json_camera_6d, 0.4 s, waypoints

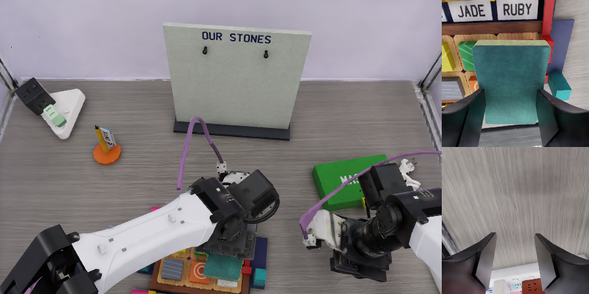R 255 215 761, -27 49 83, 12 -84 54, 47. L 10 204 801, 6 31 95, 99 12 -10, 55. Camera 861, 1 -54 -84
{"right": {"position": [0.255, 0.215, 0.761], "rotation": [-0.955, -0.246, -0.166, 0.122, -0.835, 0.536], "gripper": 0.047}, "left": {"position": [0.010, 0.204, 0.801], "rotation": [0.146, -0.943, 0.297, 0.988, 0.122, -0.098], "gripper": 0.055}}

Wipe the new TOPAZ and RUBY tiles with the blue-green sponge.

{"right": {"position": [0.256, 0.215, 0.761], "rotation": [-0.955, -0.241, -0.173, 0.115, -0.838, 0.533], "gripper": 0.048}, "left": {"position": [0.007, 0.213, 0.811], "rotation": [0.124, -0.948, 0.292, 0.992, 0.108, -0.069], "gripper": 0.014}}
